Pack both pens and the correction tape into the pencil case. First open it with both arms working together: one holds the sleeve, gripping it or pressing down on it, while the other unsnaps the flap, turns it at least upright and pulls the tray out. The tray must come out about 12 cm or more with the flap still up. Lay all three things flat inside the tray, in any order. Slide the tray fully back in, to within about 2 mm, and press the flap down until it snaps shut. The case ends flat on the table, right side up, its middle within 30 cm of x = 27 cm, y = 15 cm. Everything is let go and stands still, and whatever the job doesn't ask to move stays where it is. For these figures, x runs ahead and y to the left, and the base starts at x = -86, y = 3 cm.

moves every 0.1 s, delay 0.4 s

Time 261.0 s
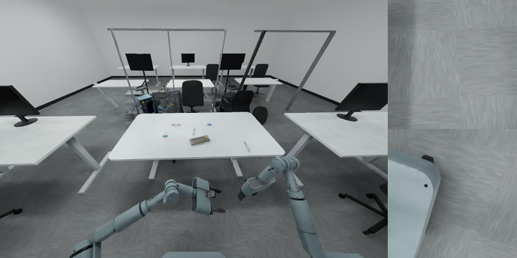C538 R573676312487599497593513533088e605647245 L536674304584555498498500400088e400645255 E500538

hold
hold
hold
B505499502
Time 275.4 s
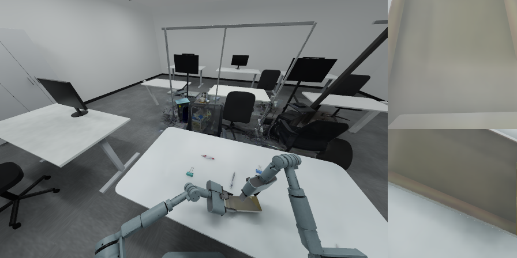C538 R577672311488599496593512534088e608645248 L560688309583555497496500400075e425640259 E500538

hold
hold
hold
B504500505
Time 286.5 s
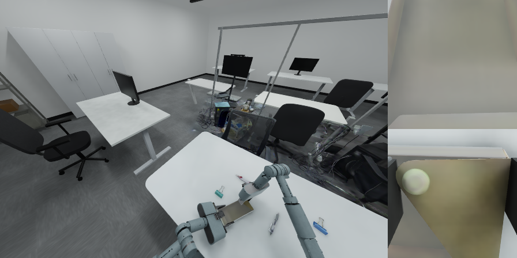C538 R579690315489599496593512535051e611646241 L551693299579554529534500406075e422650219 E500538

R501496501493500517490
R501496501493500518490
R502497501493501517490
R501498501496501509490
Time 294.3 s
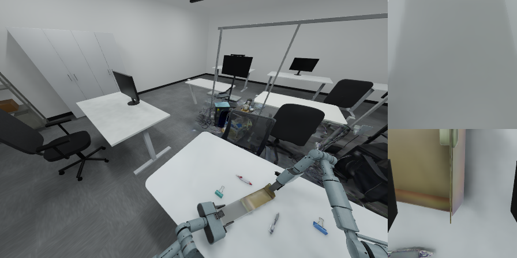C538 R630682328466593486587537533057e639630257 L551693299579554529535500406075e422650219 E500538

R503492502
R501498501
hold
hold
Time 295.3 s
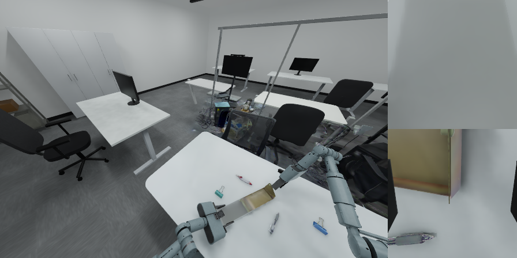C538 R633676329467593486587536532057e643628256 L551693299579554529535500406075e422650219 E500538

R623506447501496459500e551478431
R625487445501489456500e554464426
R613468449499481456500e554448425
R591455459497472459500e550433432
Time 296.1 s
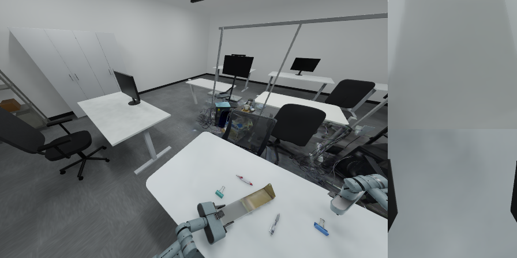C538 R717674298567574505561441552057e677605210 L550694297578554530536500407075e422651216 E500538

R454502468479459494500e512407504
R448510457478464498500e504419514
R447514449479470502500e499431523
R454514448480476504500e497445524
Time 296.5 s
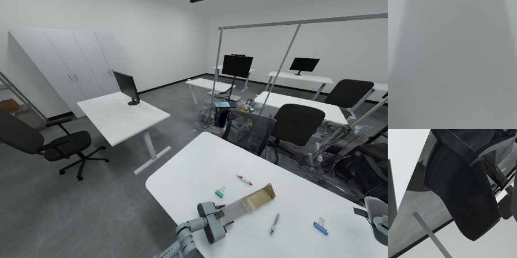C538 R717661291573554542495443582057e690566197 L551693299579554529535500406075e422650219 E500538

R467508458485483504500e496462520
R482504474491491502500e497479513
R494501490496497500500e499494506
R499500498
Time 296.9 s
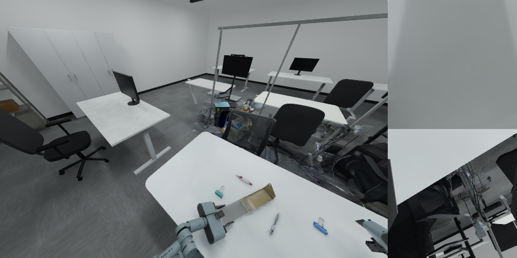C538 R694666272548570553455468583057e692537202 L551693299579554529535500406075e422650219 E500538

hold
hold
hold
R500503497e500502499
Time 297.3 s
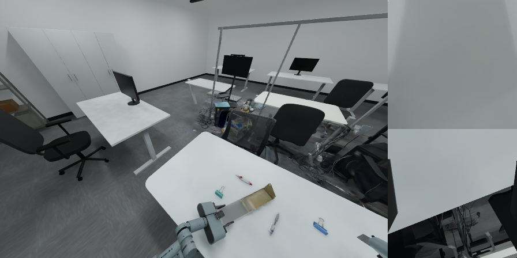C538 R690667265543575550449474582057e691529207 L551693299579554529535500406075e422650219 E500538

R500509488498498501500e501502500
R499517475496496502500e501501500
R500523461494495503500e501503500
R497528447491494504500e501503500
R495530434489492505500e501504500
R491529420486491507500e501504500
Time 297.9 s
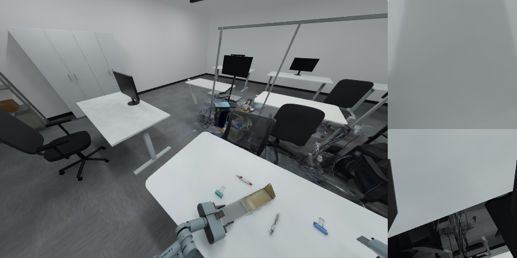C538 R689670260539577550446475581057e691529207 L551693299579554529535500406075e422650219 E500538

R488525409484491507500e501503500
R486518402483491508500e501503499
R484511397481492510500e501501499
R484502400481492509500e501501499
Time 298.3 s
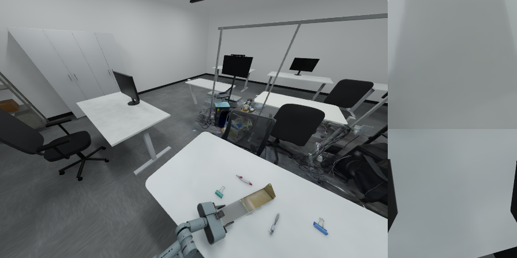C538 R686683233526588541439483577057e692531207 L551693299579554529535500406075e422650219 E500538

R485495407483493508500e500501499
R487491420485495507500e500501499
R490490439488496505500e500500500
R494492465493498503500e500500500
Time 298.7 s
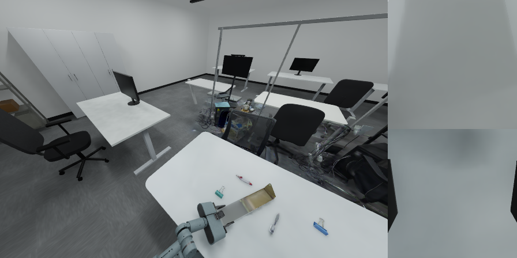C538 R678688190509598518430494571057e692531206 L551693299579554529535500406075e422650219 E500538

R498497487e500500500
R500500498
hold
hold
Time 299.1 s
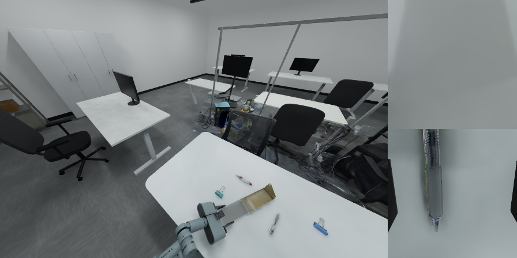C538 R673685163500600500427500568057e692532206 L551693299579554529535500406075e422650219 E500538

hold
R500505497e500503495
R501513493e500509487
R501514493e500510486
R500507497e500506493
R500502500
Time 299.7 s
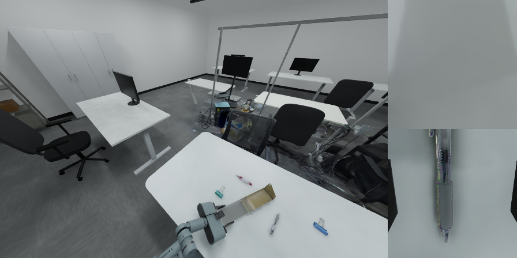C538 R674685162500600500427500568057e692532205 L551693299579554529535500406075e422650219 E500538

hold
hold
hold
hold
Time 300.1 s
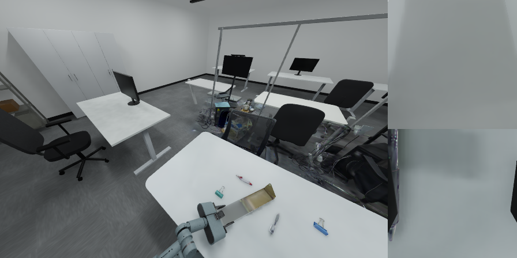C538 R674689160500600500427500568057e692535202 L551693299579554529535500406075e422650219 E500538

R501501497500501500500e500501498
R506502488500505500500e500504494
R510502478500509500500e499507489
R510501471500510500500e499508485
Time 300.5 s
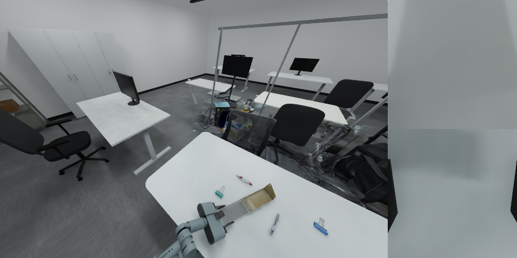C538 R674689160500600500427500568057e692535201 L551693299579554529535500406075e422650219 E500538

R508499468500510500500e498507484
R505498470500509500500e497505485
R502497479499506500500e498502490
R500498491e499500497
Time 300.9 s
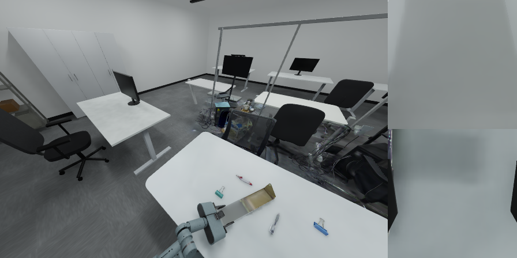C538 R677690153500600501435500576057e692537198 L551693299579554529535500406075e422650219 E500538

R500499498
hold
hold
hold
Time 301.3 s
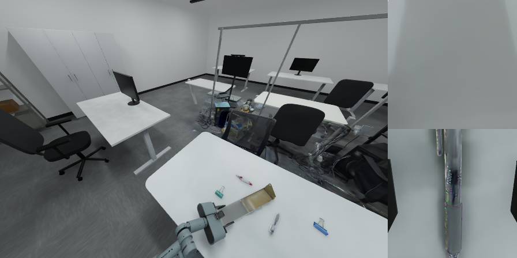C538 R679689144500600500442500582057e691539193 L551693299579554529535500406075e422650219 E500538

R504505502500500500471
R507509505500500500471
R508509507500500500488
R508509507
R505506504
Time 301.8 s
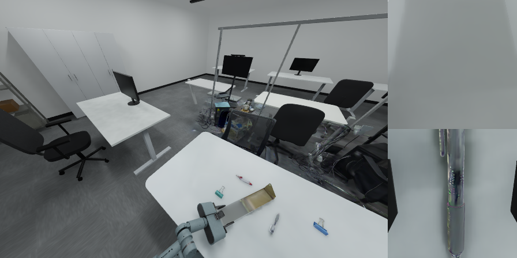C538 R679689143500600499442501582040e691539193 L551693299579554529535500406075e422650219 E500538

R501508502
R500512501
R500510501
R500504500500500500479
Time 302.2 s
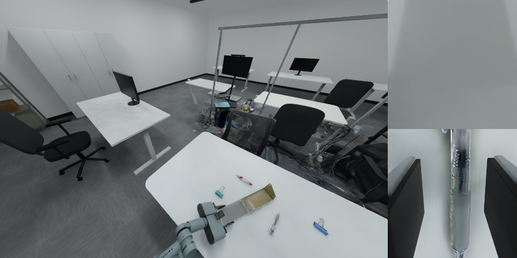C538 R682693146500600500442501582029e691540192 L551693299579554529535500406075e422650219 E500538

R500501500500500500479
R500500500500500500495
hold
hold
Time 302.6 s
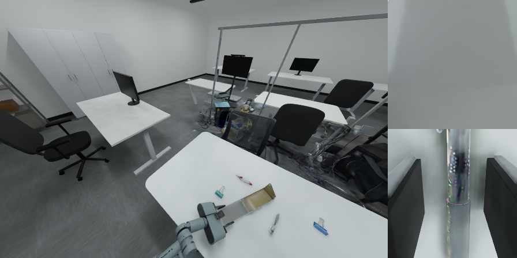C538 R682696146500600499442500582013e691542190 L551693299579554529535500406075e422650219 E500538

hold
R500494500
R500488500
R501486500
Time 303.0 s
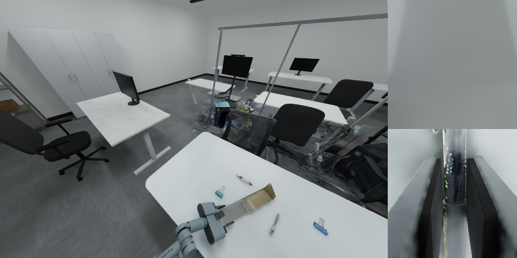C538 R682697146500600499442501582011e691541191 L551693299579554529535500406075e422650219 E500538

R500486499
R500486499
R500489499
R500489499
R500487500
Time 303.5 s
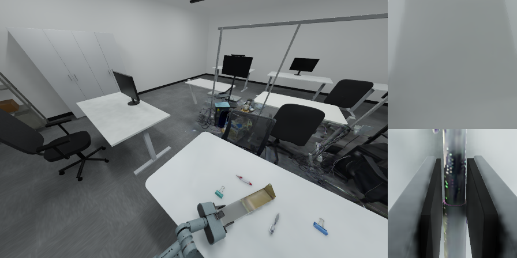C538 R683692147501600500442500582011e691539193 L551693299579554529535500406075e422650219 E500538

R499486499
R500486499
R500486499
R500489499
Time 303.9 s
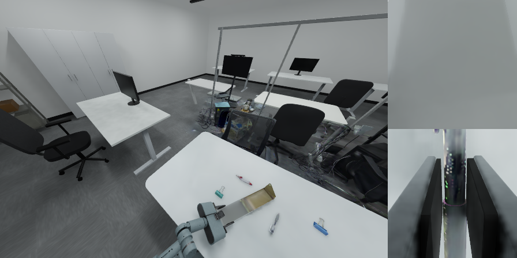C538 R683687147501600500442500582011e692537197 L551693299579554529535500406075e422650219 E500538

R500489499
R500487500
R500486499
R500486499
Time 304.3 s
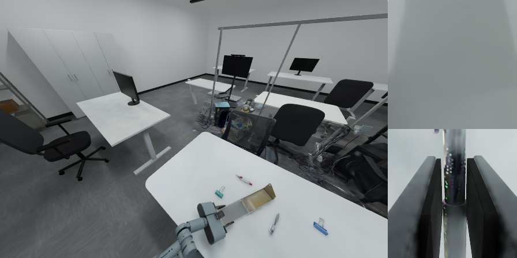C538 R683681147501600500442500582011e692534202 L551693299579554529535500406075e422650219 E500538

R500486499
R500489499
R500495499
hold
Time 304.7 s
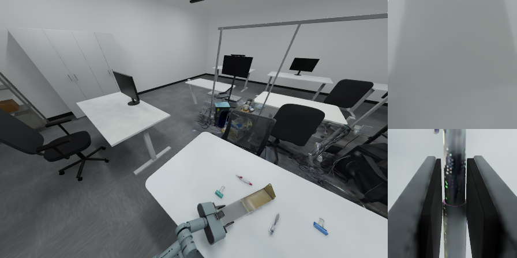C538 R683675147501600500442500582011e692532205 L551693299579554529535500406075e422650219 E500538

hold
hold
R497498515e500496510
R488493545501500500500e498486534
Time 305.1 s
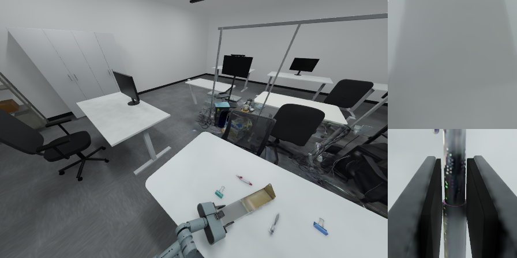C538 R683673147501600500442500582011e692530210 L551693299579554529535500406075e422650219 E500538

R478487563e494479549
R478487549e493481540
R490494521e496491518
R499499504
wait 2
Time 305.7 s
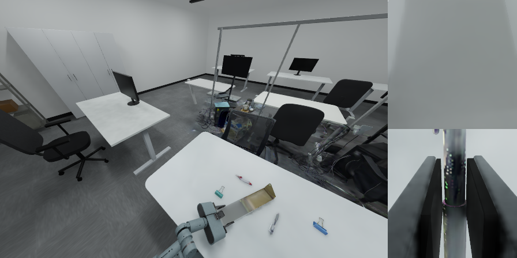C538 R675668168500600501442499582011e691525221 L550693299579554529535500406075e422650219 E500538

hold
R501502505e500500500
R503508518505500498500e501501494
R506515537512501495500e502504484
R509520554517502492500e503507476
R514521569521503489500e503511471
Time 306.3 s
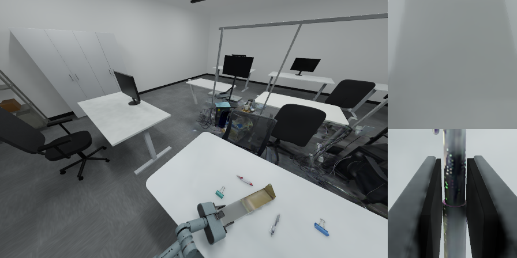C538 R675669167500600500442500581011e691526223 L550694297579554530536500407075e422651216 E500538

R518518579523505487500e503516467
R522512586524506485500e503521464
R526504589525509483500e502528463
R528496586524512482500e501535465
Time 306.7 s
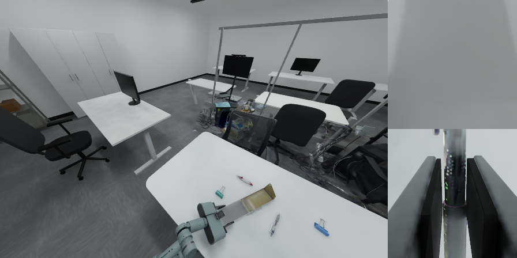C538 R680677190513596524442488581011e692529215 L550694297579554530536500407075e422651216 E500538

R528490577520515482500e500541468
R526486569517517483500e498546474
R521484561514519486500e497551480
R514486550509521489500e495554487
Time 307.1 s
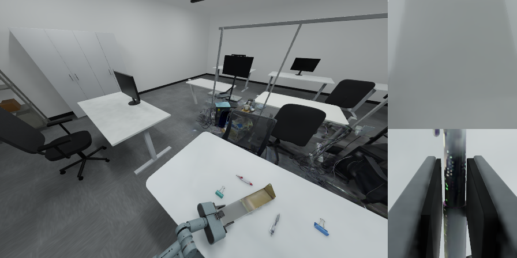C538 R693679228542574552447473580011e692540200 L550694297578554530536500407075e422651216 E500538

R505489540504522493500e493556495
R495491536501520498500e492555503
R485493534499517502500e491553510
R477496531496515506500e490550517
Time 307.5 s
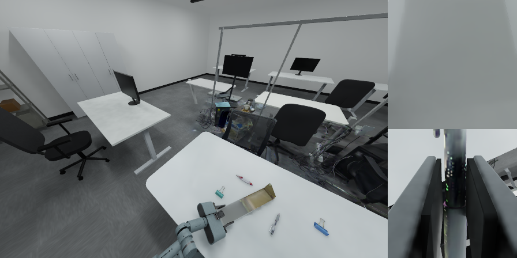C538 R703672254572550548464468588011e691561192 L550694297578554530536500407075e422651216 E500538

R471496530495512508500e490545522
R467495528494508510500e490539525
R466494527494504511500e490532524
R469493524495502510500e491526523
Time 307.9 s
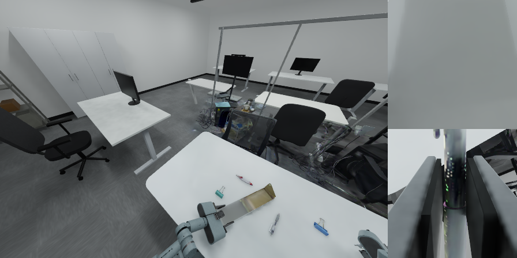C538 R698669266582552523490473596011e688583195 L550694297578554530536500407075e422651216 E500538

R474493519496501508500e492520521
R481494514497500506500e494514516
R489496509498499504500e497507510
R496498504e499502504
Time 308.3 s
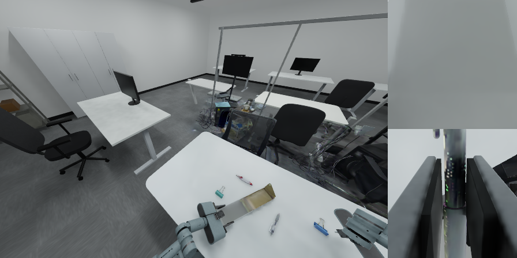C538 R685667276575566510502483599011e684597204 L550694297578554530536500407075e422651216 E500538

hold
hold
hold
hold
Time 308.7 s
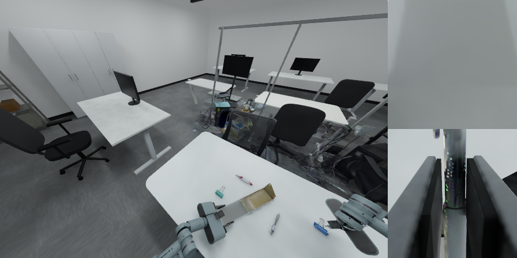C538 R679665280571570508502487599011e682603209 L550694297578554530536500407075e422651216 E500538

R493506504499500503500e497507505
R473522515495498510500e489520516
R446536531491494520500e480533531
R420539546489490528500e471540545
R401531557490485532500e463540556
R390517561492482533500e460533561
R394502556494482530500e460524560
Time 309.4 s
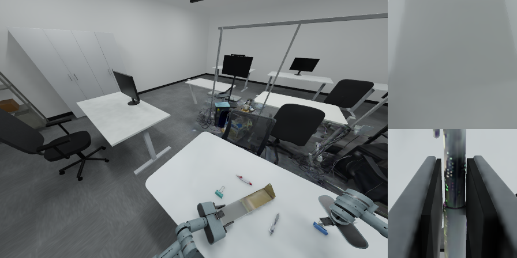C538 R668672286558581504500495600011e676608217 L551693299579554529534500406075e422650219 E500538

R412491545497484523500e466515549
R445490527499490514500e479507530
R480495511500496505500e492502511
R498499502
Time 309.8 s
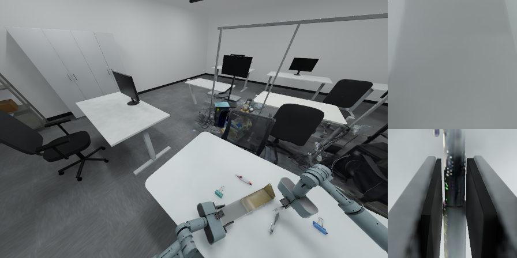C538 R623681311513599500474503597011e663621238 L551693299579554529535500406075e422650219 E500538

hold
hold
hold
R500506499
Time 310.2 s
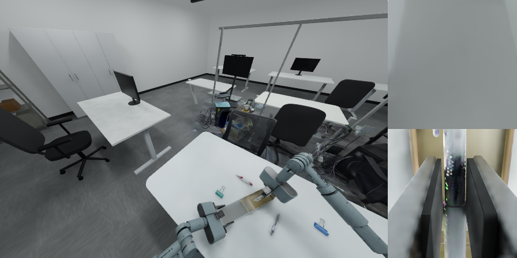C538 R608680317500600501464500593011e655626248 L550694297578554530536500407075e422651216 E500538

R501512498
R501514497
R501514497e494509491
R501514497e493509490
R499514497
R501514497
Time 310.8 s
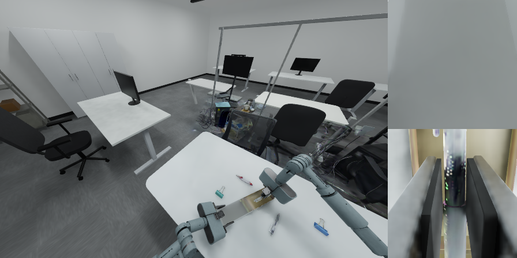C538 R608683316500600501464500593011e655627246 L550694297578554530536500407075e422651216 E500538

R501511497
R500511498
R500513500
R500510499
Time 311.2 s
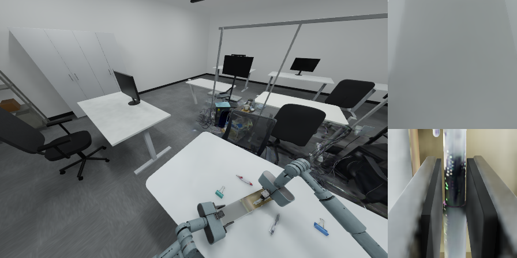C538 R609689316500600501464500593011e654629243 L550694297578554530536500407075e422651216 E500538

R500509498e495505494
R501510498e495506493
R500507497
R500502499500500500506
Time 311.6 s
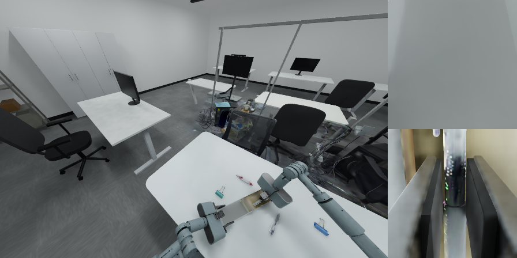C538 R609694315500600500464500593011e653630241 L550694297578554530536500407075e422651216 E500538

R500501500500500500506
hold
hold
hold
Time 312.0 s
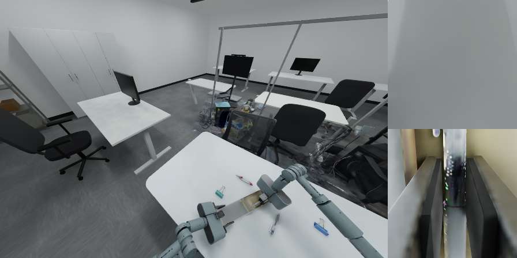C538 R609697315501600500464500593014e652631240 L550694297578554530536500407075e422651216 E500538

hold
R500494500
R500488500
R501487501
R500486501
R500486501
